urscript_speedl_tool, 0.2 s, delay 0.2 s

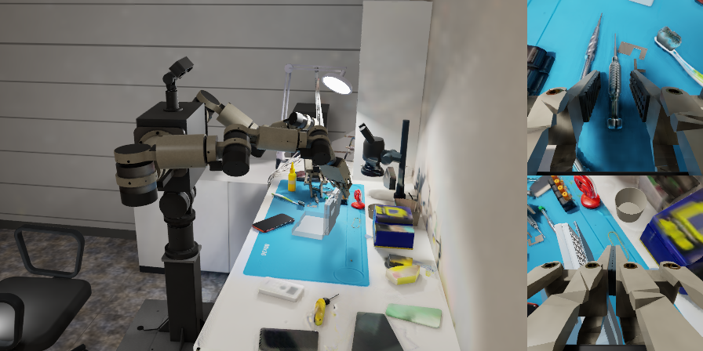R 288 664 1636, 39 81 44, 75 0 -66, 0. L 213 773 1891, 3 77 -64, -100 0 -4, 32. Camera 800, 0 34 94, 100 0 0

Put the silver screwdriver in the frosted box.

speedl(in_tool([0.000, 0.000, 0.000, 0.00, 0.00, 0.00]), a=5) # right
rq_move(255) # right
speedl(in_tool([-0.001, 0.000, 0.002, 0.00, 0.00, 0.00]), a=5) # left
rq_move(147) # left
